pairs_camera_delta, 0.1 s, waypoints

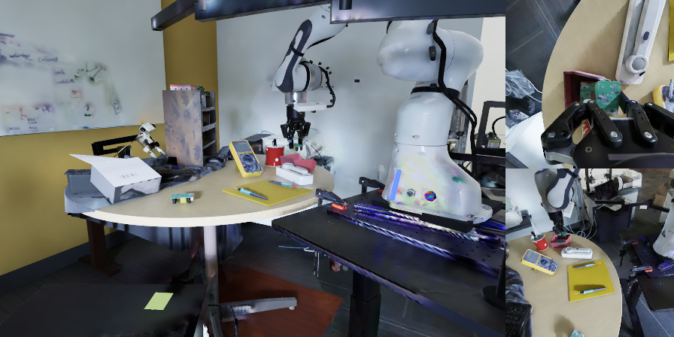R 181 -98 1327, 3 97 25, -87 15 -46, 43. Camera 304, -1 -98 -21

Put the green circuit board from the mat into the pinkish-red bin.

position x=+10 y=+7 z=+37 rotation rx=-2.1 ry=-3.4 rz=+0.8 grip=-40
